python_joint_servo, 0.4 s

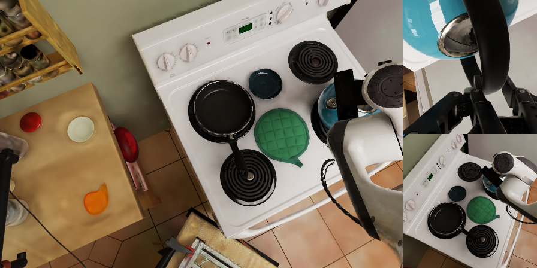R joints 8 9 -2 -111 -50 151 101, 730 31 206, 61 -32 -72, 72 60 35, 29. Camera 217 317 791, 22 14 -97, 52 -85 0
arm.servo_j([0.136, 0.164, -0.037, -1.934, -0.871, 2.629, 1.763])
arm.gripper.move(0.029)

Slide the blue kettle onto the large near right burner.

arm.servo_j([0.113, 0.087, -0.061, -2.042, -0.908, 2.714, 1.775])
arm.gripper.move(0.000)
